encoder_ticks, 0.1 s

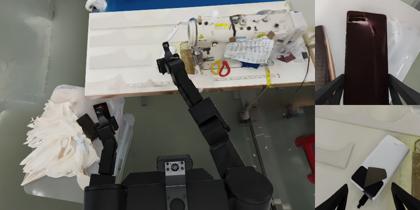R joints -48 -1 32 -58 -22 -11 57, 660 -23 77, 66 21 -73, 29 -96 -1, 63. L joints 0 -15 -8 96 14 29 -56, 408 309 -84, 58 20 -79, 34 -94 1, 65. Camera 8 39 1108, 37 -1 -93, -6 -100 -2
1502,2036,2413,1385,1802,1923,2701,63,2048,1872,1960,3135,2207,2374,1410,65

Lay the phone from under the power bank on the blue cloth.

1564,2097,2410,1243,1786,1955,2734,73,1995,1828,1952,3220,2231,2318,1412,46
